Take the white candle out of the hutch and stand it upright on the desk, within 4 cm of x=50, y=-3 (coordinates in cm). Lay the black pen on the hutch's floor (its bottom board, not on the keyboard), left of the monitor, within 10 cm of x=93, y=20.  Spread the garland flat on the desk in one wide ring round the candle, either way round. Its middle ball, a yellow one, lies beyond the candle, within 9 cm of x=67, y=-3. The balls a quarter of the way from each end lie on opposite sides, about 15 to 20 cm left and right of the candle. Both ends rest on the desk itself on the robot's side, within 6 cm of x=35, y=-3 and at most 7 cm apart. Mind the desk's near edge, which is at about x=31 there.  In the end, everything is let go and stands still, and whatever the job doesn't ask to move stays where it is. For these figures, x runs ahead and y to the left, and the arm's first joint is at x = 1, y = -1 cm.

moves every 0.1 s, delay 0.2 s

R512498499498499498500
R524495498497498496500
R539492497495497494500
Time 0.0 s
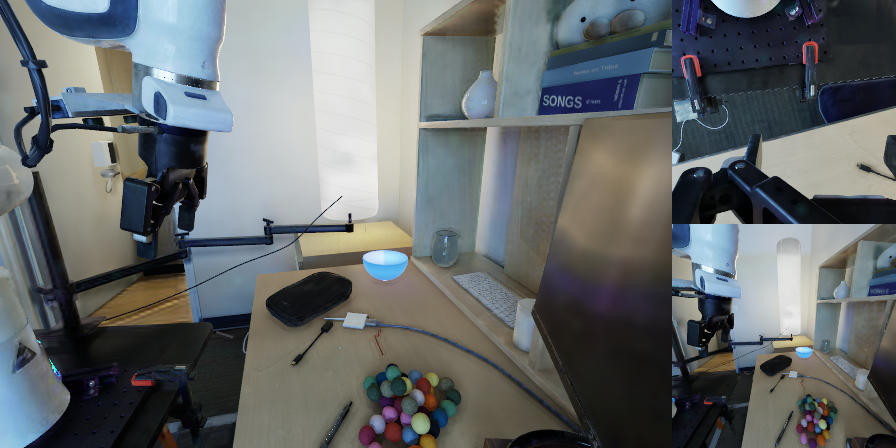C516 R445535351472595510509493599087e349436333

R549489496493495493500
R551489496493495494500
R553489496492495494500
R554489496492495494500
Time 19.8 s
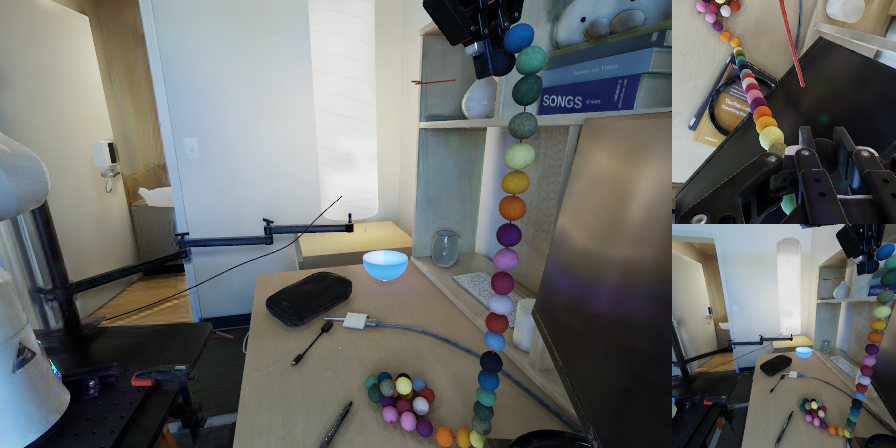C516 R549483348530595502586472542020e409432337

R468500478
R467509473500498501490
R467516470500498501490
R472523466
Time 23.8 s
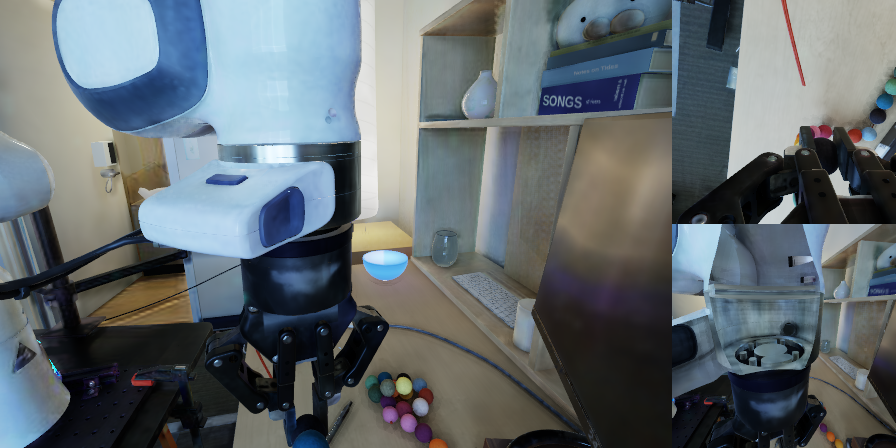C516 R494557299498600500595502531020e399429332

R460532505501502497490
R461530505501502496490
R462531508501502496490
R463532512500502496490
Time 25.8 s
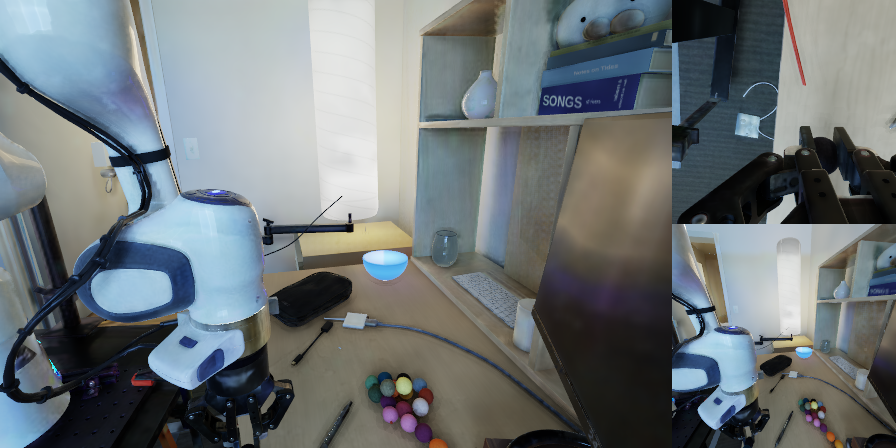C516 R470603332498600500597502524020e423438331

R502519508
R501515506
R500510503
R500508502
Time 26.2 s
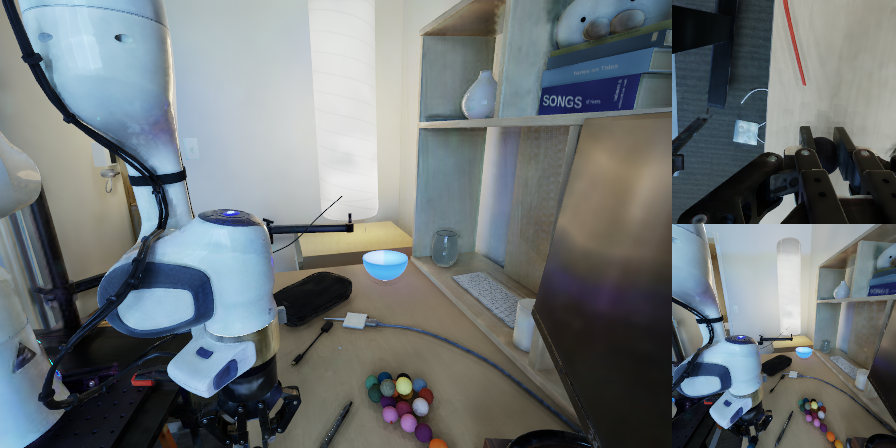C516 R471609336498600501597502524020e431442333

R500507502
R500507503
R500508504
R499507503
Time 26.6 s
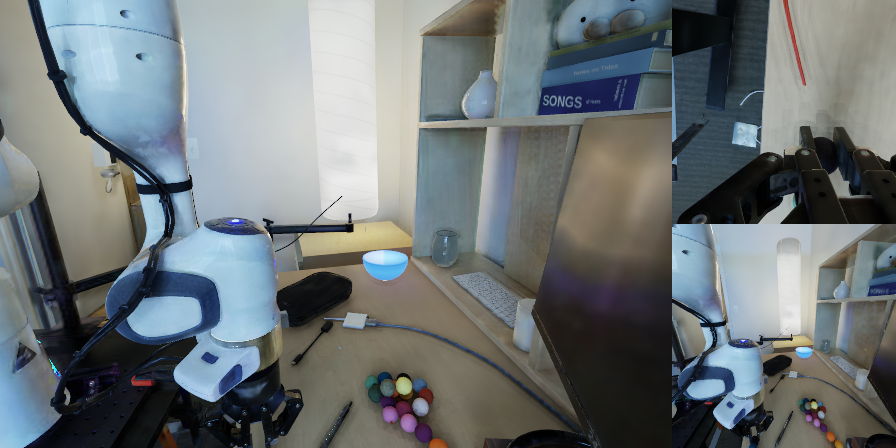C516 R472612337498600500597502524020e434445335

R499505501
R499503499
R499501498
R499500497500502497490
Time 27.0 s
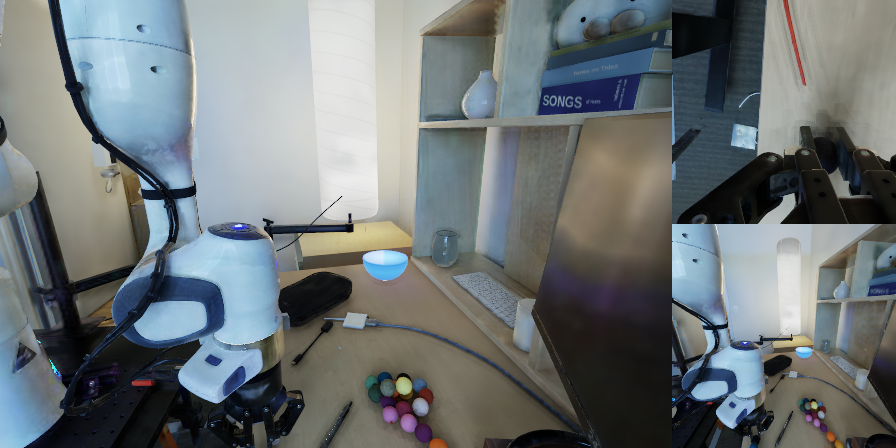C516 R472614339498600501597502524020e436446336

R498500498
R496499500
R495499501
R496498501
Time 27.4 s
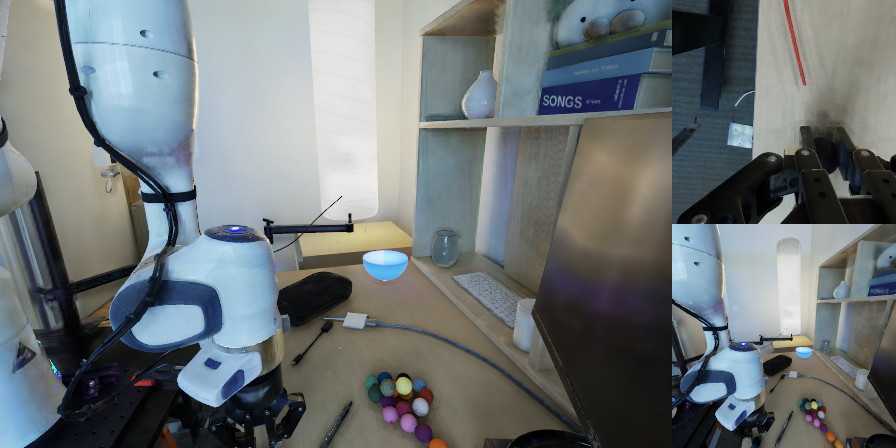C516 R473614338500600500597500523020e437447336

R498498500
R499498500
R500498499
R500498499
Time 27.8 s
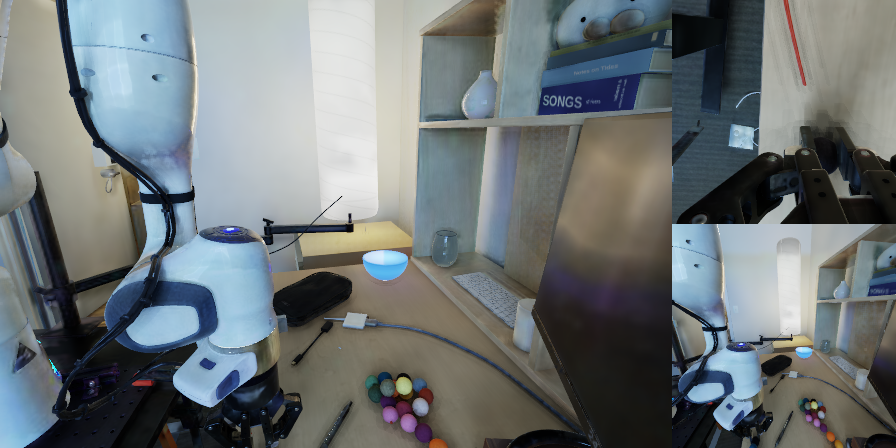C516 R472614338500600501597500522020e437447337

R500498499
R500498500
R500498500
R500498500
R500498500
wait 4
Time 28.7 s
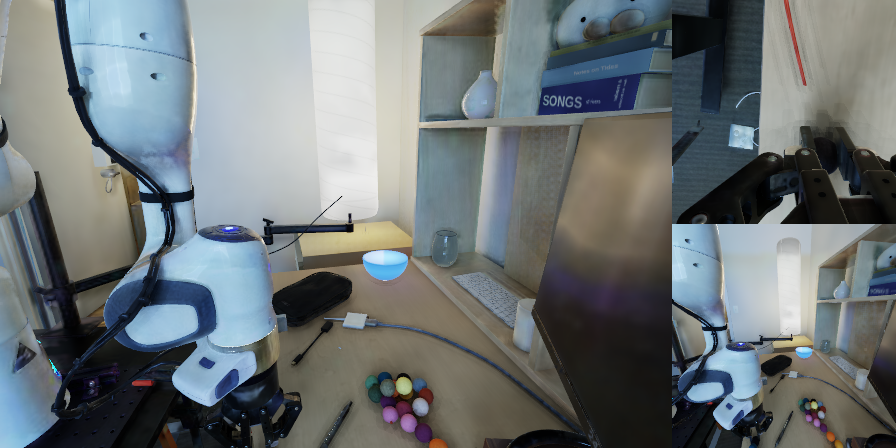C516 R472614338500600501598499522020e437447337

hold
hold
R500500499500499501525
R500500499500499501525
R500500499500500501524
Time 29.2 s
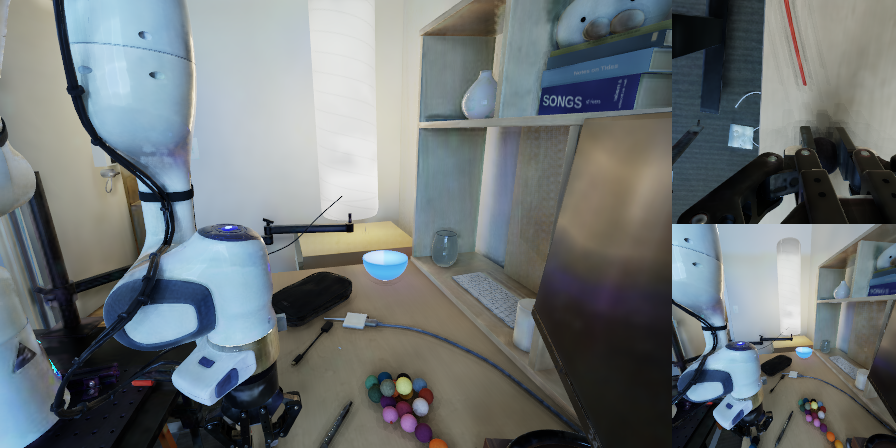C516 R472614338501600501597499523020e437447337

R500500499500500501517
R500500499500500501508
hold
hold
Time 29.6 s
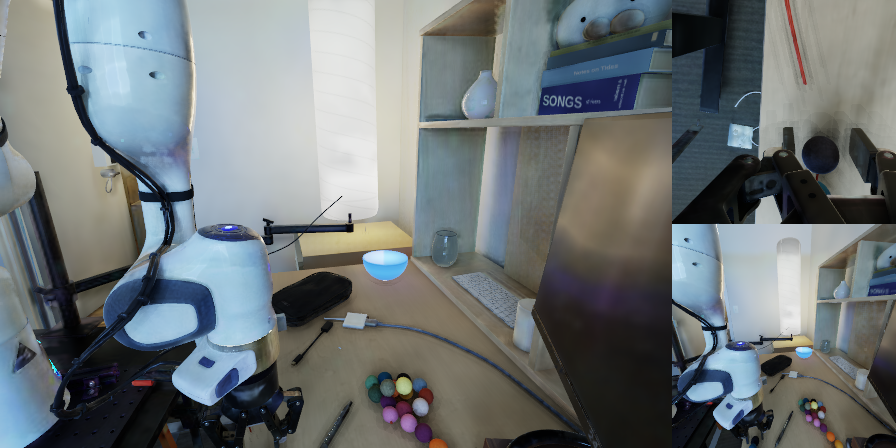C516 R472614338501600501597499523045e437447337

hold
hold
hold
R501501501
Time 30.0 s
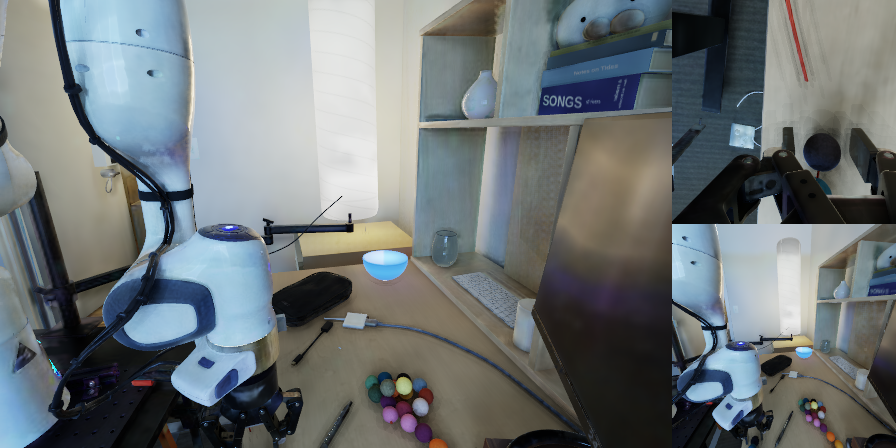C516 R471613338500600501597500523045e436446337

hold
R501486500
R501471500
R502448500
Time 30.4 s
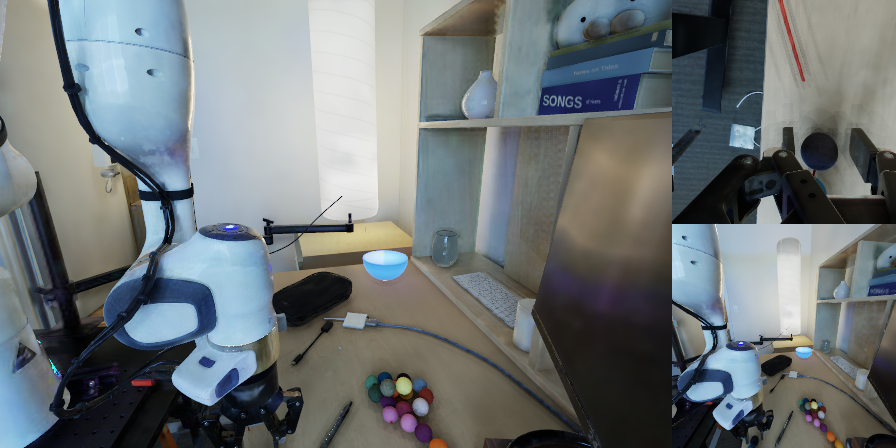C516 R471613338500600501597500523045e435445336

R502429499
R514425503500507498500
R525428507499512498500
R533451512499515499500
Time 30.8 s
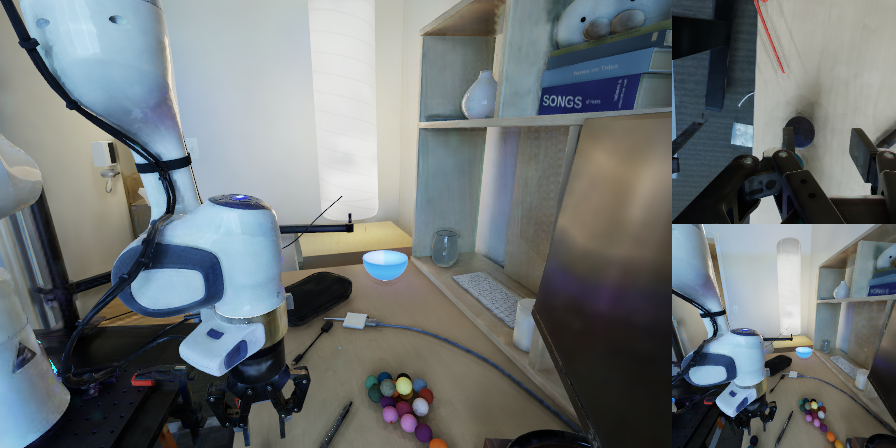C516 R475602339498600501597501522045e425439334

R539473516499517499500
R544491517500519500500
R535503515501516501500
R538509516501516501500
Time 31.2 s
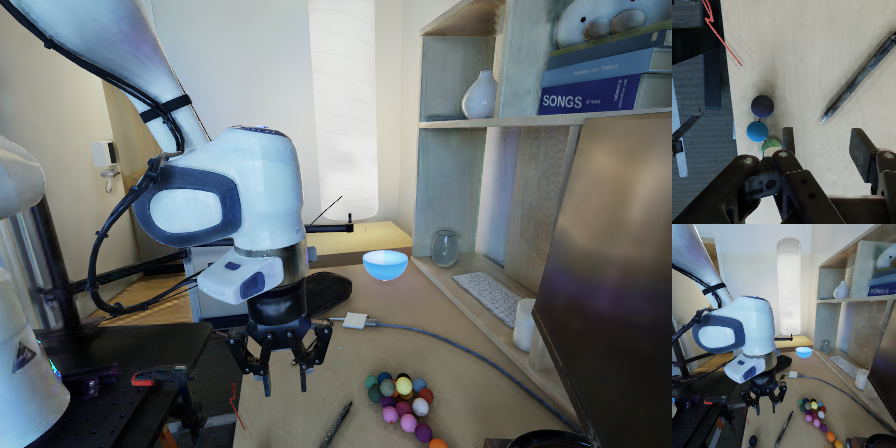C516 R484585341501600500599499510045e410432336

R542512517501517501500
R548513519501518501500
R541513515500515501500
R543513514500515502500
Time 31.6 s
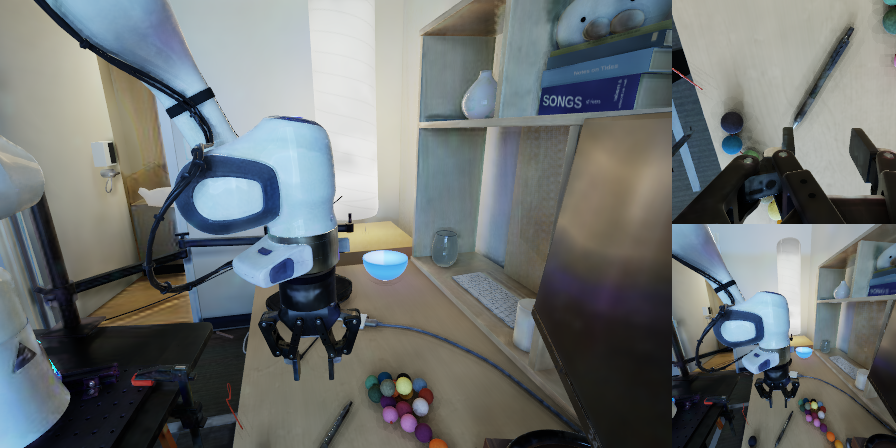C516 R494583345501600501600499496045e415434337

R545513514499517502500
R550513515499518501500
R542513512499515501500
R538520511499514501495
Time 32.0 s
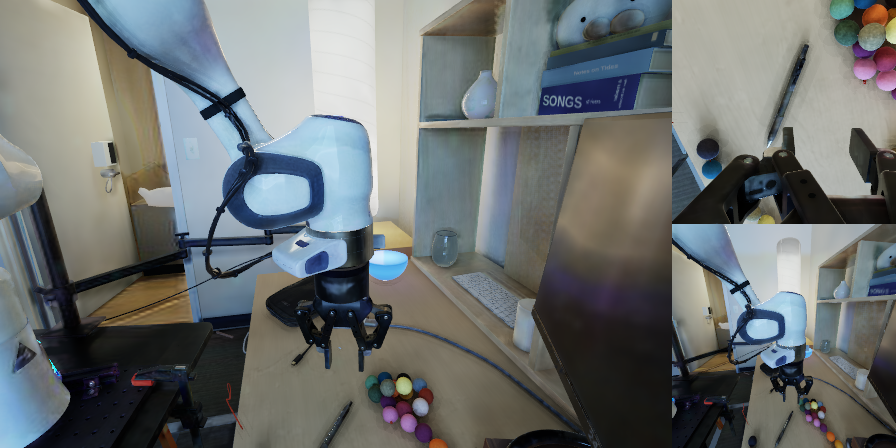C516 R506583350501600502598500482045e422437337

R534525509499513501495
R532527508499513501500
R529526508498511501500
R522522506498509501500
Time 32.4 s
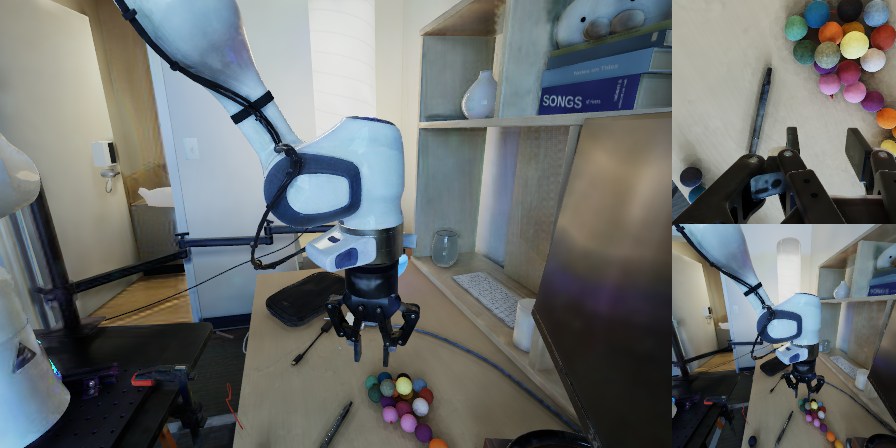C516 R515584353501600502596500470039e429441338

R516523504498506501500
R511523501498505500500
R508523500498504500500
R507523500498504500500
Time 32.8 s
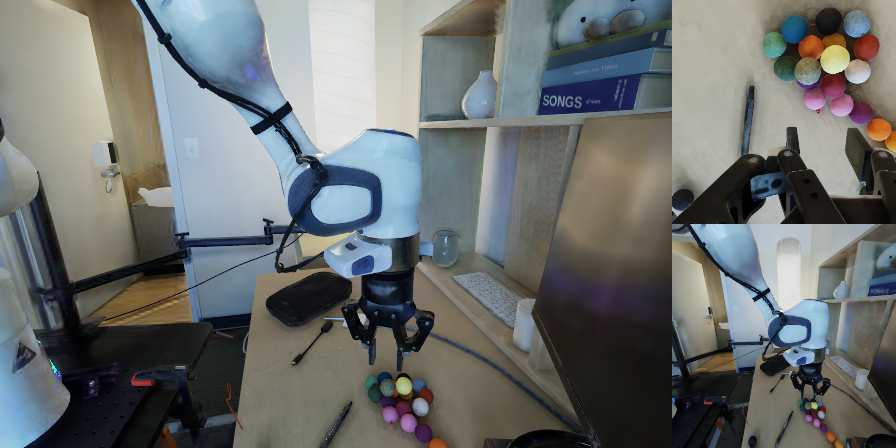C516 R520588355500600502594501465039e434445339

R508523500498503499500
R509523501498503499500
R509523501498503498500
R509520501498503498500
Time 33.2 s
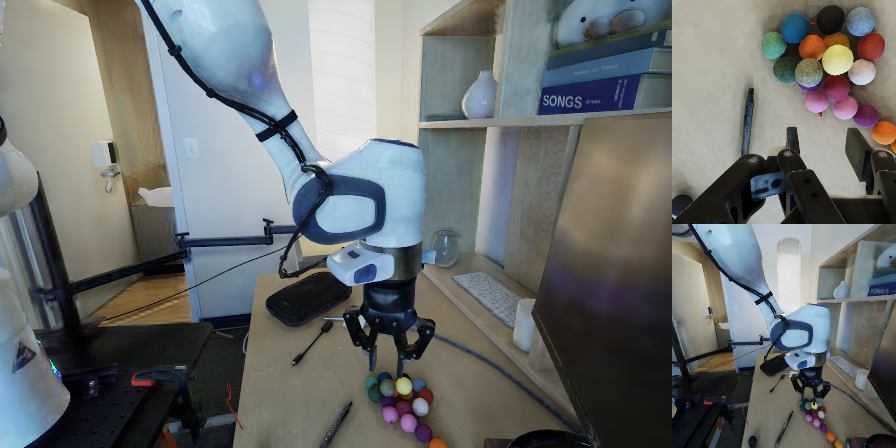C516 R520591355499600502593502464039e436447339

R509518500498503498500
R509515500498503498500
R509514500498503497500
R509513500498502497500
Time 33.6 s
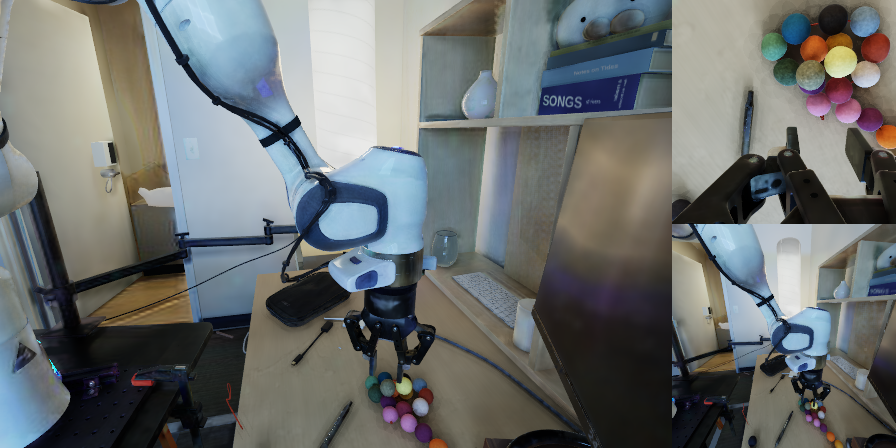C516 R520593355498600502593503463039e438448339

R508513500498502497500
R507512500499502498500
R505509500
R503505499
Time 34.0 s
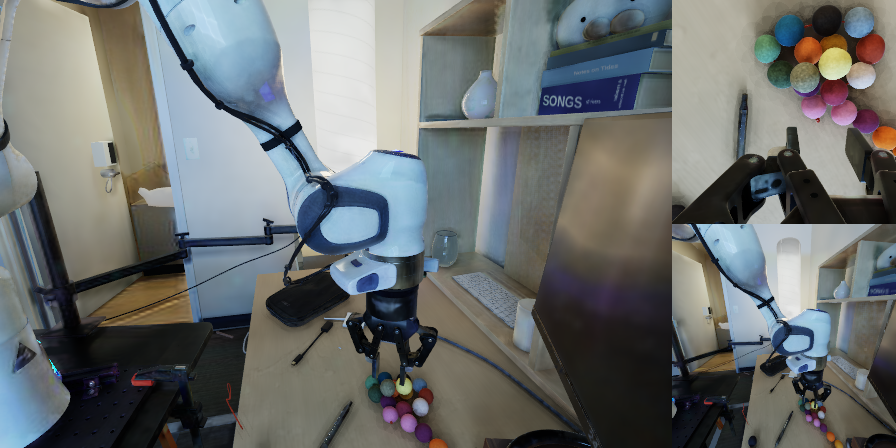C516 R522595355499600501593501462039e439449340

R502501499
R501498499
R500497500
R499497500
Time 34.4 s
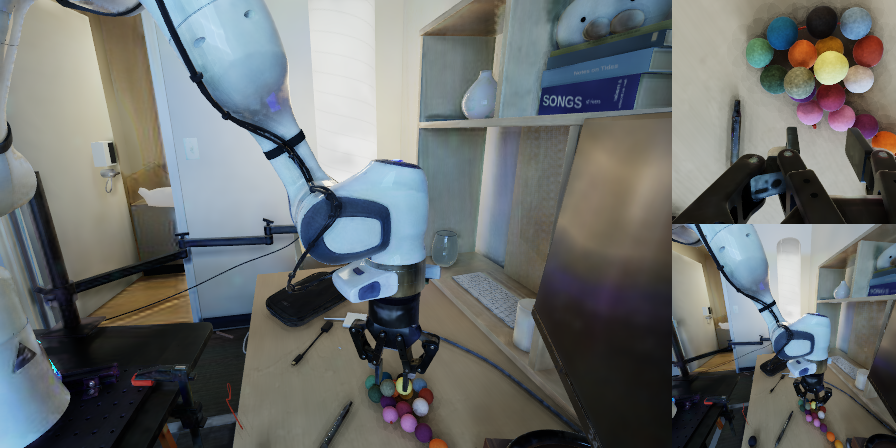C516 R523597355500600501592500461039e441451340

R498498500
R497498500
R497498500
R497498500
R497498500
R497498500
R497498500
R497498500
R497498500
R497498500
R497499500
R497499500
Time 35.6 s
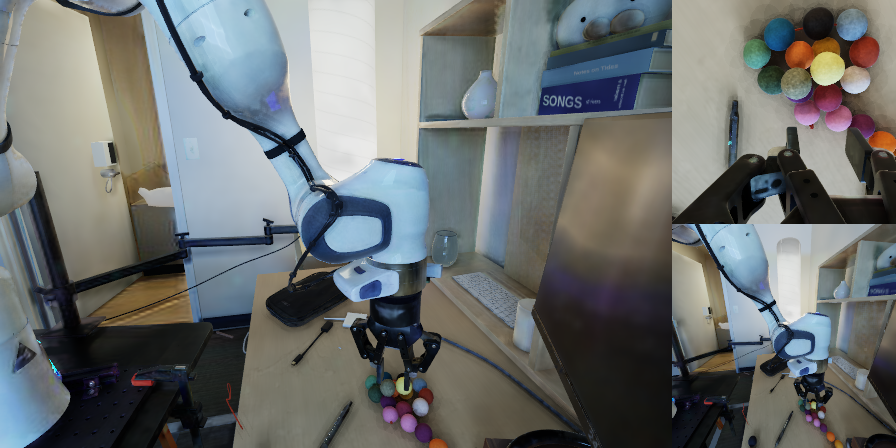C516 R523597355501600501592500461039e441450340

hold
hold
hold
hold
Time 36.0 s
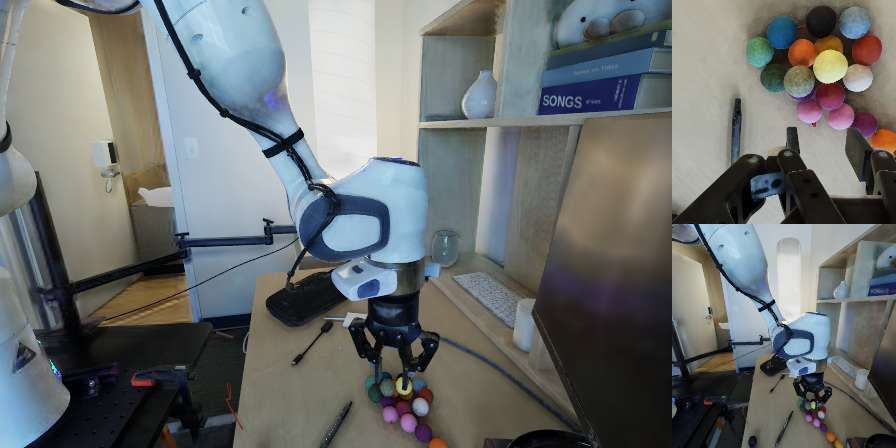C516 R523596355500600501592500461039e440450340

hold
R499506499500503500500
R497511497500507500500
R494520494500514500494
R493528491500519500494
R496532492500519499494
R499535495500517499500
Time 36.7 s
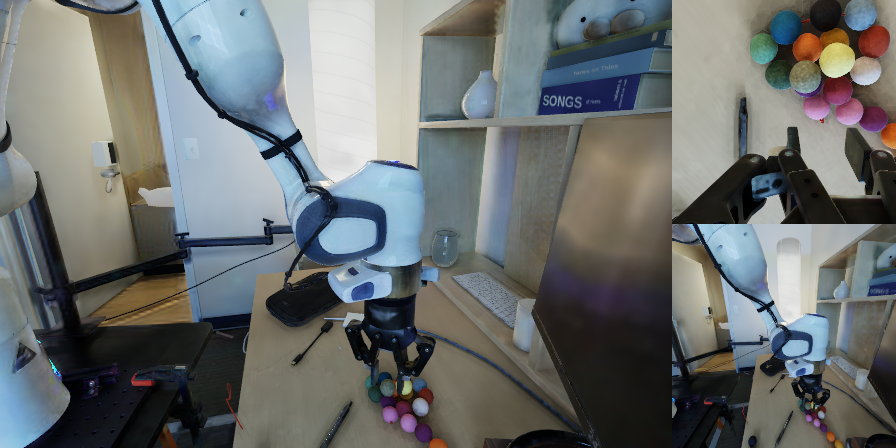C516 R520598354499600500589501455036e441450340

R503534500500512498500
R507531504501508498500
R509525505501505498500
R511521505501503498500
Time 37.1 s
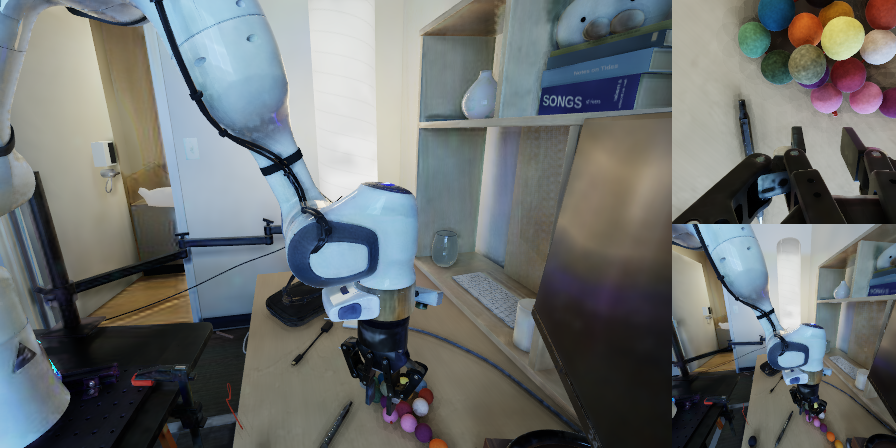C516 R517605352498600500582501443032e443453341

R513519504500503498500
R515518504500503498500
R515517504500503498500
R515517505500502498500
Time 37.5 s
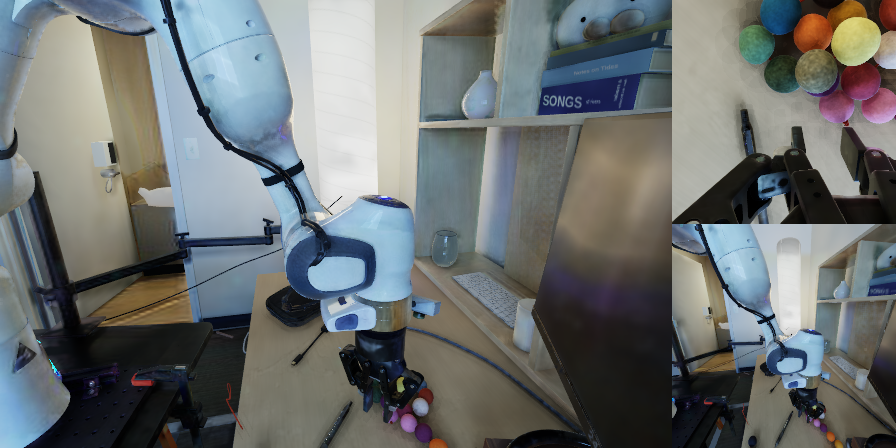C516 R517609353498600500581501442032e446455342

R515518505500502498500
R516518506500502498500
R515516505500502498500
R514514504500502498500
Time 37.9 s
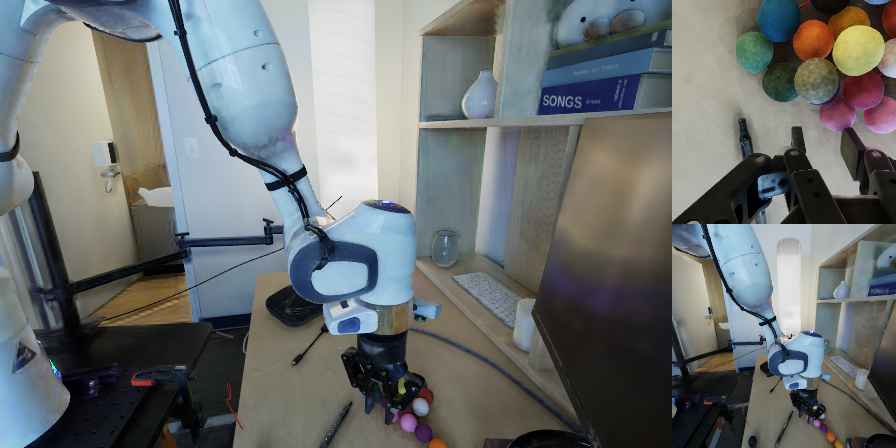C516 R518611354498600500581501442032e447457343

R513512502500503498500
R512511501500503498500
R510510501
R507507501
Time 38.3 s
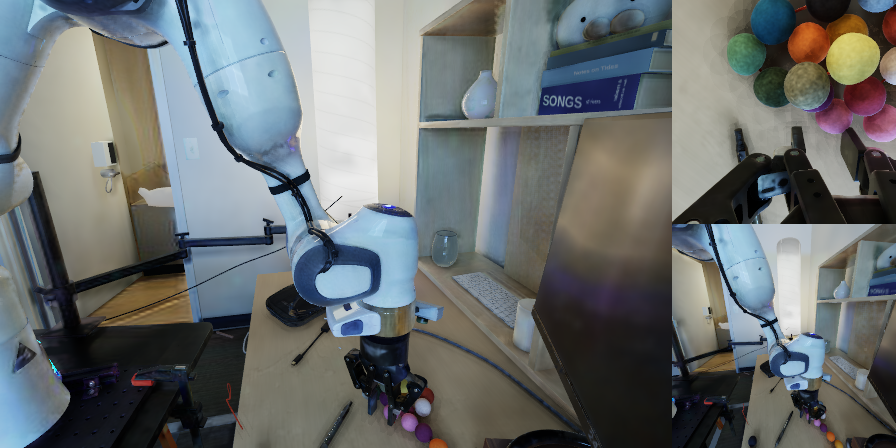C516 R519613354499600500581501441032e448459343

R504504501
hold
R500498499
R498498499
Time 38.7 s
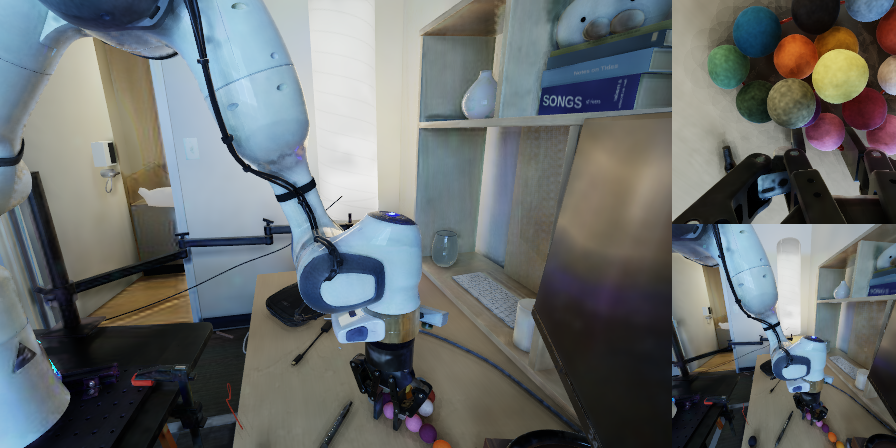C516 R521615355500600500580500440032e450461345

R498498499
R498498500
R498498500
R498498500
R498498500
R498498500
R498498500
R498498500
R498498500
R498498500
R498498500
R498498500
R498498500
R498498500
R498498500
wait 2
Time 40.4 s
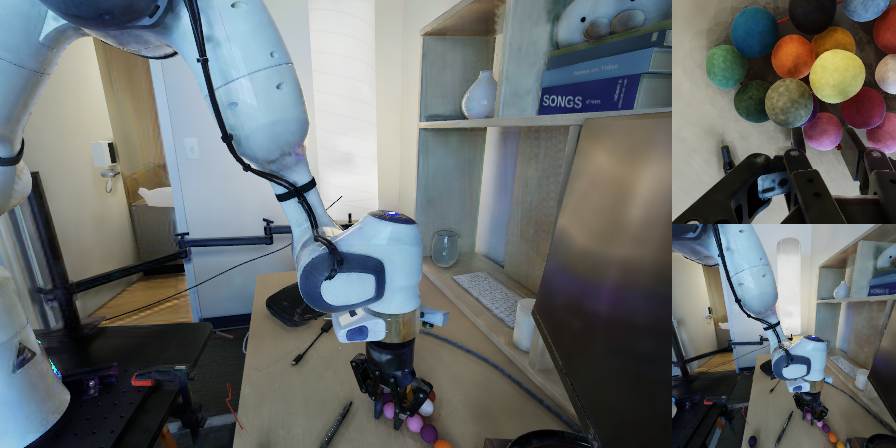C516 R521615355500600500580500440032e450461345

hold
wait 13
R501501500501495500500
R501501501501491500500
R502501501500484500500
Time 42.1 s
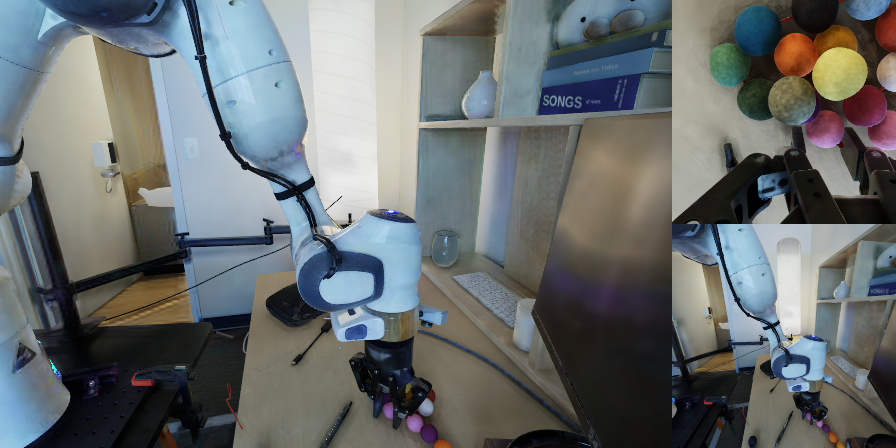C516 R521615355500600500580500440032e450461345

R502501501500478500500
R503501501499474500500
R504501501499473499500
R505501501499472499500
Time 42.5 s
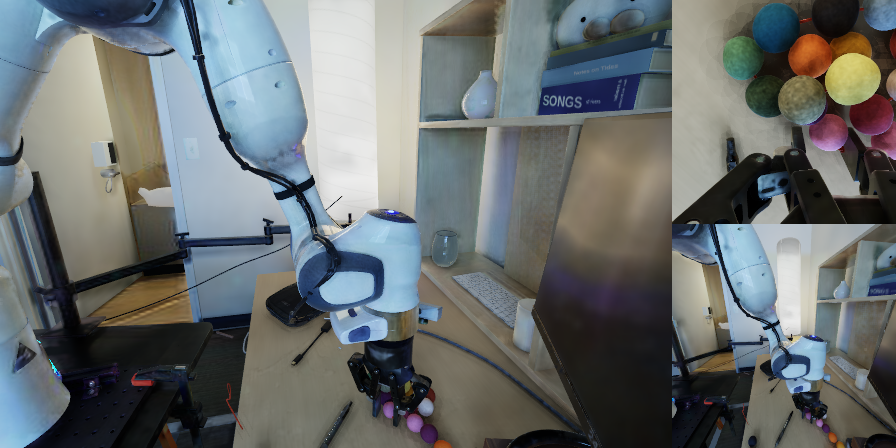C516 R521615356500600501587501452032e450461343

R505501501499472499500
R506501501499472499500
R506501500499472499500
R507501500499476500500
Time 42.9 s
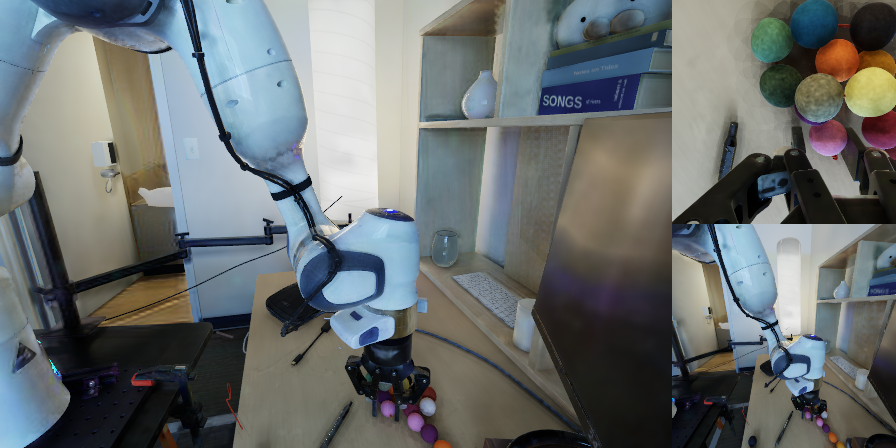C516 R521614357500600501597501475032e450461342

R507501499499480500500
R507502498499487500500
R505503498499492500500
R505503497499495500500
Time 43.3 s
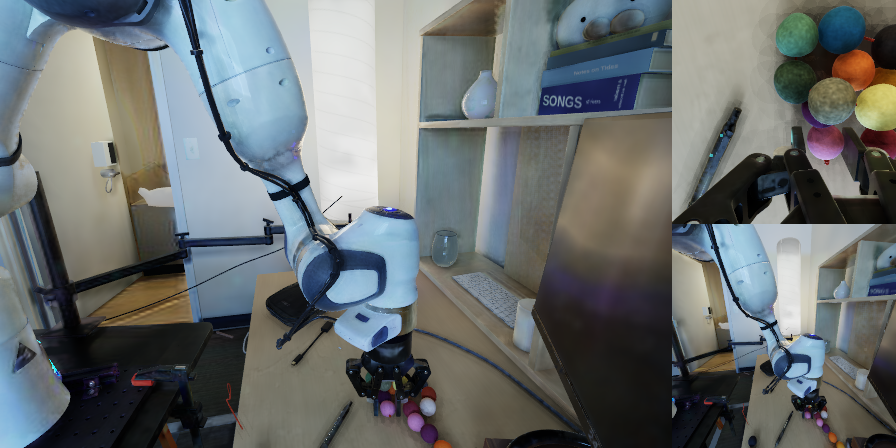C516 R521614358500600502600500496032e450461340

R504503498498496500500
R504503497498496500500
R504504498499497500500
R503504498
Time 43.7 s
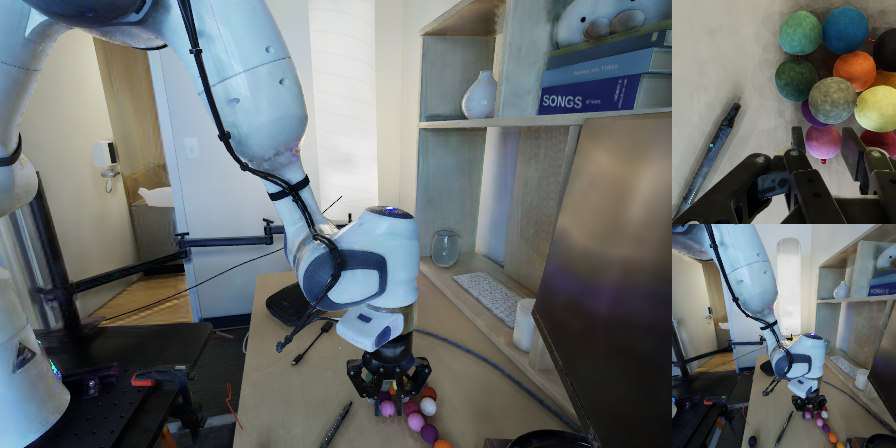C516 R522614358500600502600500500032e450461340

R503504498
R502503499
R501502500
hold
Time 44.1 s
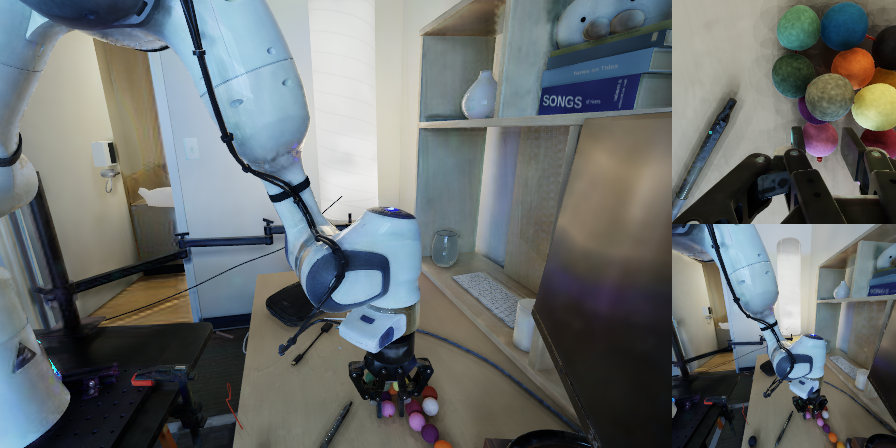C516 R523614357500600501600500502032e450461339

hold
hold
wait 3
R499499502500500500467
R499499503500500500467
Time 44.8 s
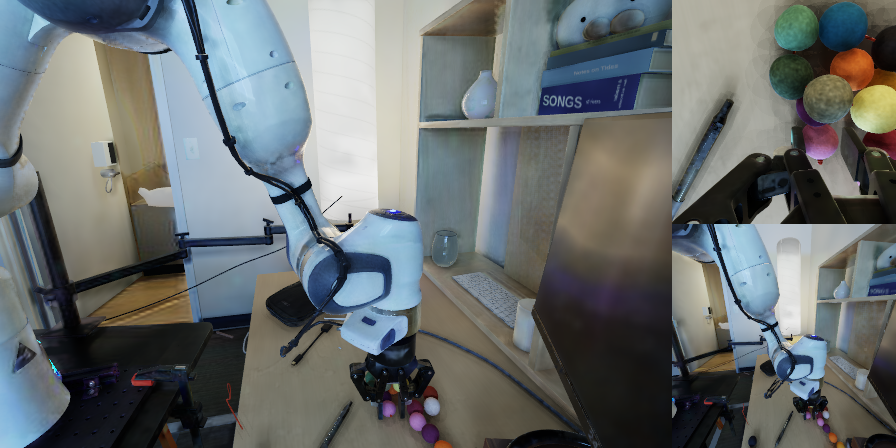C516 R523615357500600501600500502032e451462339

R500485502500501500471
R501471501500501500480
R503448499499502500481
R504429497500503500481
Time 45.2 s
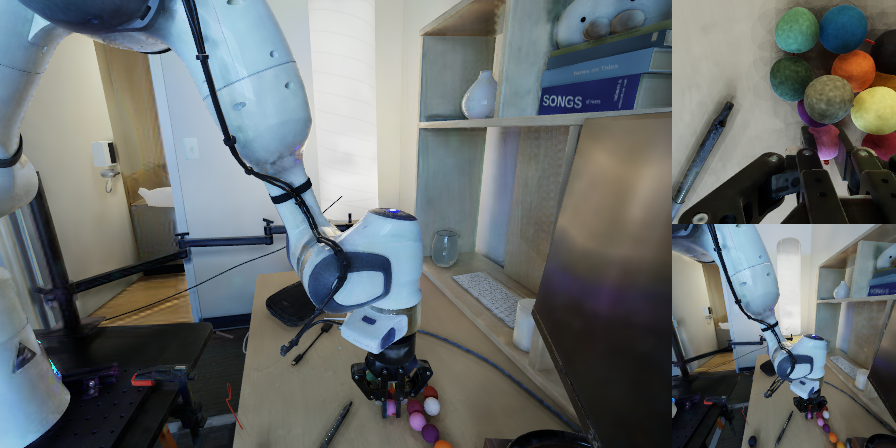C516 R523614358500600501600500503018e450461339

R504417496500503500481
R503412496501503500490
R502414496501503501490
R501417496501503501490
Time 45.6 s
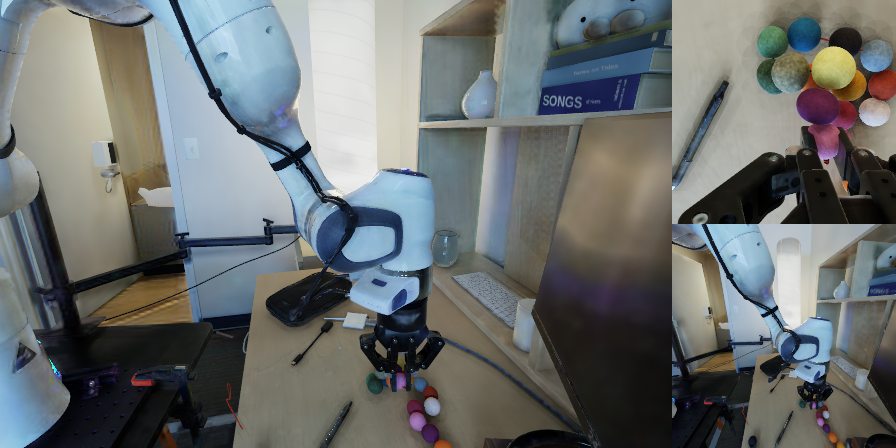C516 R527597357501600500600499502018e443453339

R503419497502503501490
R505421497502503500490
R507422498503503500490
R508423498503503500490
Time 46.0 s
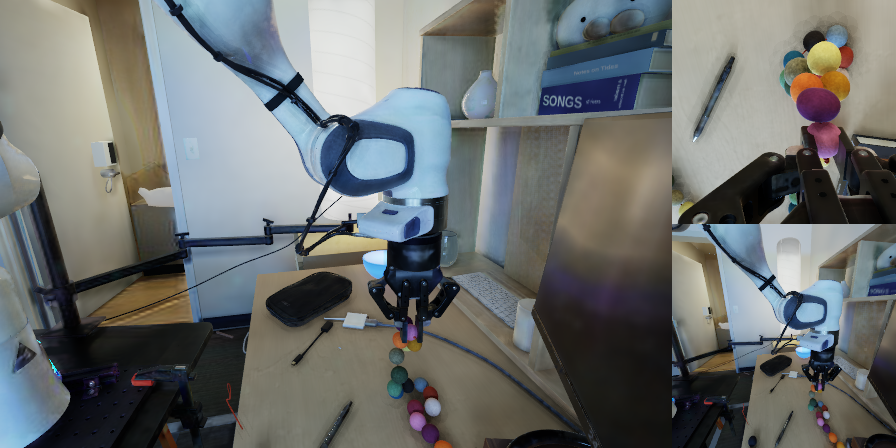C516 R530573354500600498600500499018e432443338

R509423499503503500490
R510423499503503500490
R511424500503503500490
R511424500504503500490
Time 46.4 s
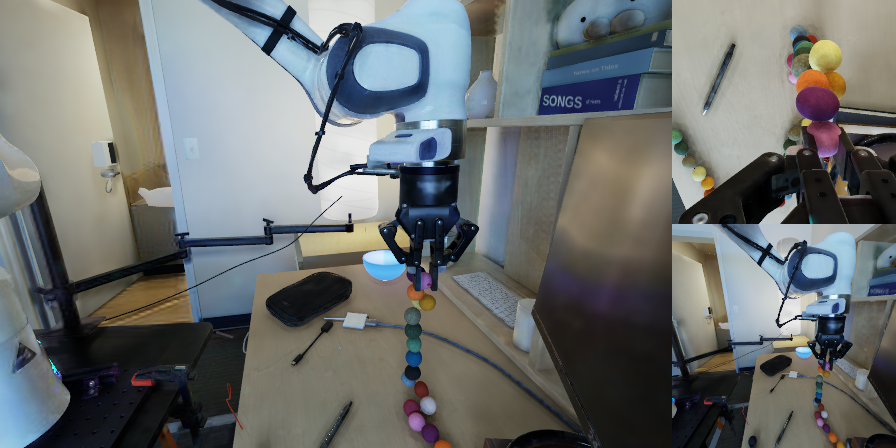C516 R534550352500600498600499497018e424438338

R512425500504503501490
R513425500504503501490
R513436501504502500490
R512447503504502500490
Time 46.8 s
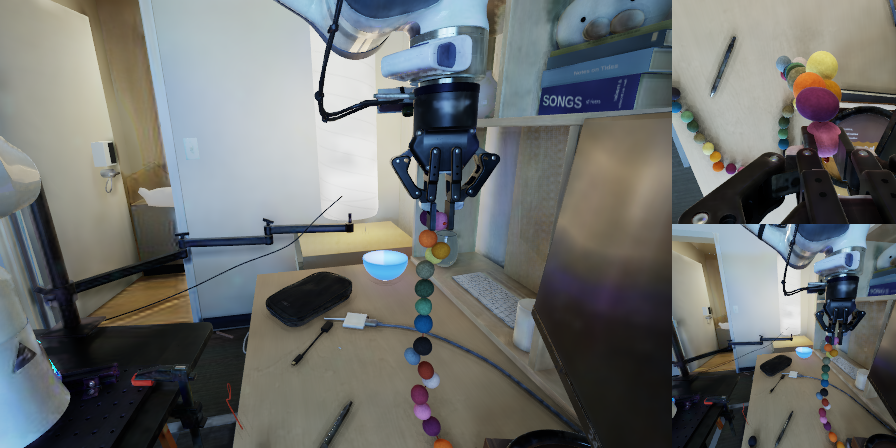C516 R537527350500600497600500494018e420436338

R508469505504501500490
R505485506504501501490
R504496507504501501490
R503501508504500501490
